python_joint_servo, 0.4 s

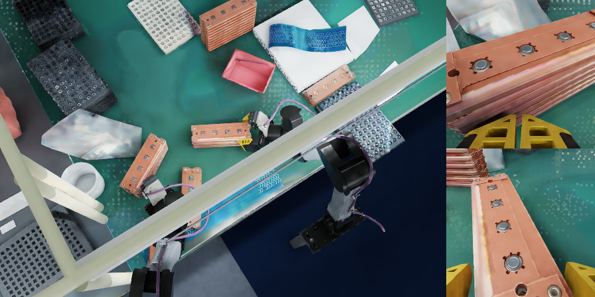R joints -5 106 36 40 -47 -19, 407 -226 64, 66 67 -34, 70 -71 -6, 69. L joints -38 107 45 29 -38 -21, 406 122 70, 90 8 -43, 8 -100 -1, 0. Camera 58 72 1349, 25 -16 -96, -53 -85 0
right.servo_j([-0.092, 1.858, 0.637, 0.697, -0.818, -0.339])
right.gripper.move(0.069)
left.servo_j([-0.661, 1.860, 0.785, 0.501, -0.667, -0.360])
left.gripper.move(0.000)

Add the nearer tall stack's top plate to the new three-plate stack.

right.servo_j([-0.095, 1.900, 0.632, 0.752, -0.826, -0.341])
right.gripper.move(0.093)
